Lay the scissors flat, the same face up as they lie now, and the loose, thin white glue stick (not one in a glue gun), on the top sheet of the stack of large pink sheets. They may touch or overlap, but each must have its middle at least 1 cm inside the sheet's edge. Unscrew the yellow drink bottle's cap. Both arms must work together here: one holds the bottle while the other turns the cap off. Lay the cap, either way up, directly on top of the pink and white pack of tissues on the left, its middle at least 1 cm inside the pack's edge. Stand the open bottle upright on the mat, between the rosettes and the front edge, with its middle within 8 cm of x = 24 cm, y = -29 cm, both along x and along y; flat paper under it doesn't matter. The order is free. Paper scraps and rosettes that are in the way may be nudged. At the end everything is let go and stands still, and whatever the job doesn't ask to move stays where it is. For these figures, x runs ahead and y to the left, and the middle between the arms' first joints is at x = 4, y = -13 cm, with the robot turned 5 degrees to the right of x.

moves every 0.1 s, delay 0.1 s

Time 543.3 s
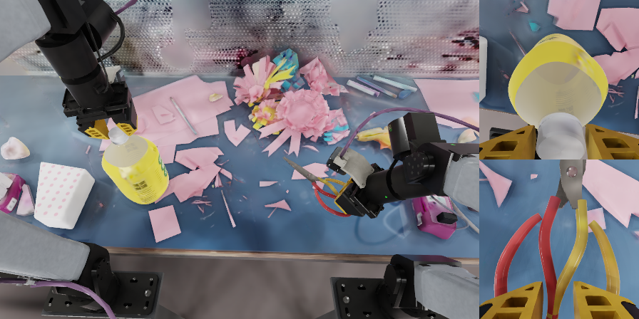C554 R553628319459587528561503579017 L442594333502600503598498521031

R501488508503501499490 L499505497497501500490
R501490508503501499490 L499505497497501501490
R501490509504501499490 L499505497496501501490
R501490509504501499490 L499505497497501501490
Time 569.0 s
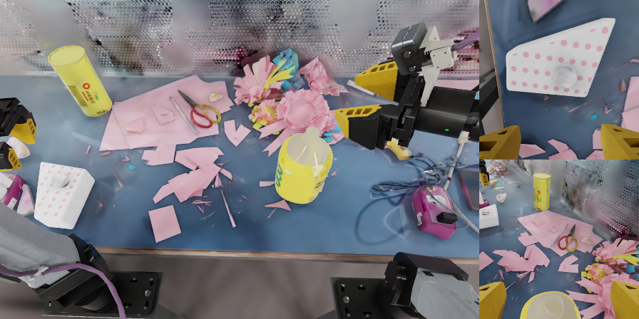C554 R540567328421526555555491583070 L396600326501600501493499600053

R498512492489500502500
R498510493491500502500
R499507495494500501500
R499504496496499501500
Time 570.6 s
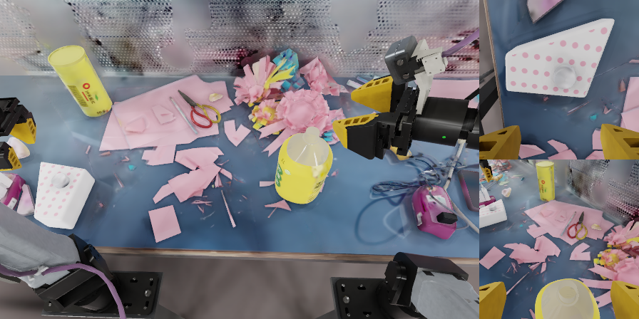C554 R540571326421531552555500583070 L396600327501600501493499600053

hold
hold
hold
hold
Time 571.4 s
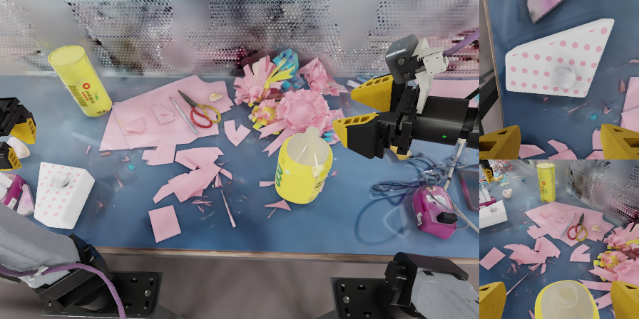C554 R540570326420530552555499584070 L396600327501600501493499600053

hold
hold
hold
hold
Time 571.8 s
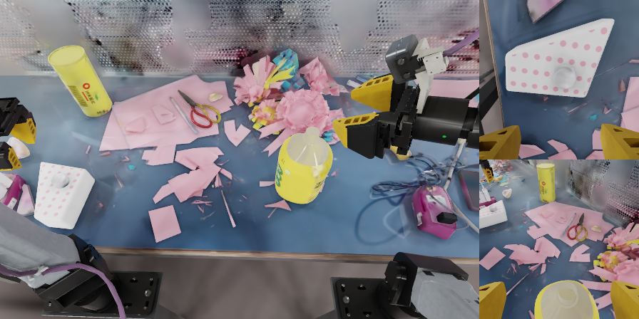C554 R540570326420530552555499584070 L396600327501600501493499600053

done
